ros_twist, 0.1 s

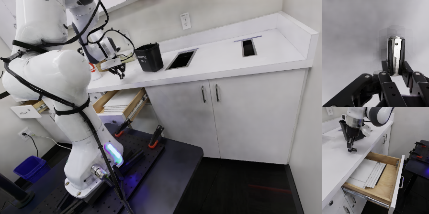R 564 444 34, 26 18 -95, -56 83 0, 26. Camera -150 -498 356, 62 59 -51, 52 -80 -29

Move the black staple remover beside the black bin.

twist: {linear: {x: 0.002, y: 0.002, z: -0.025}, angular: {x: 0.00, y: 0.00, z: 0.00}}
gripper: {position: 0.000}
